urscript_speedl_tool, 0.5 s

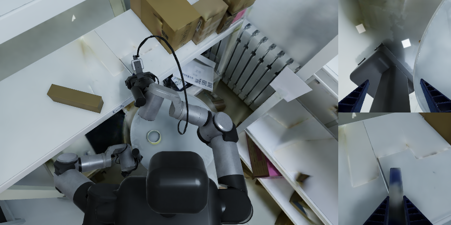R -155 873 500, -34 54 77, 93 11 34, 24. L -225 1341 130, -5 100 -6, 64 8 76, 84. Camera 1430, -1 94 34, 100 1 0

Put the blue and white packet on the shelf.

speedl(in_tool([-0.015, -0.030, 0.047, 0.00, -0.01, -0.01]), a=5) # right
rq_move(255) # right
speedl(in_tool([0.000, 0.000, 0.000, 0.00, 0.00, 0.00]), a=5) # left
rq_move(44) # left
